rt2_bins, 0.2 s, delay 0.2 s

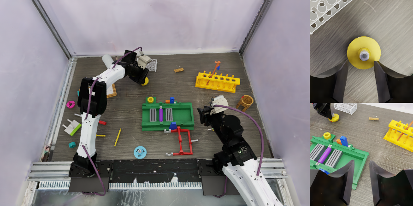R 224 -223 201, 92 34 -18, 35 -94 1, 28. L 517 81 40, 43 -42 -80, -69 -73 1, 48. Camera -171 -29 950, 50 2 -87, -1 -100 -3

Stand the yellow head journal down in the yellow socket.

0 128 128 128 128 128 128 172 130 127 125 128 128 128 115
